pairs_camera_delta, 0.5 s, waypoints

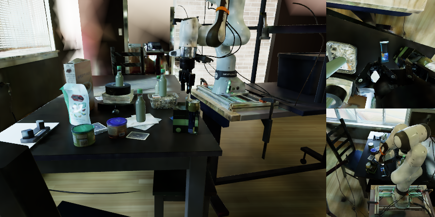R 116 -90 1070, -2 95 31, 32 30 -90, 65. Camera 402, 0 -95 -32

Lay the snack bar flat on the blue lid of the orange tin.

position x=-1 y=+74 z=+33 rotation rx=+0.3 ry=-2.5 rz=-1.8 grip=+1
